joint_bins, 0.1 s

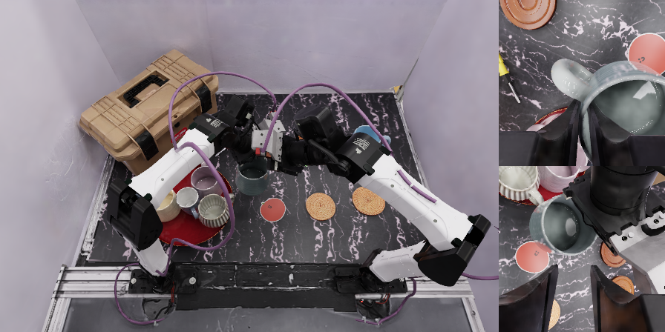R joints 46 79 88 -48 -16 -40, 240 -18 296, 32 72 -61, 92 -9 38, 34. L joints -36 98 93 -52 13 28, 315 41 191, 29 -49 -82, -91 -40 -9, 7. Camera -172 28 947, 52 2 -86, 0 -100 -2

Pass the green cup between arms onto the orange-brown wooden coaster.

127 129 125 128 131 132 95 129 132 130 127 127 128 0
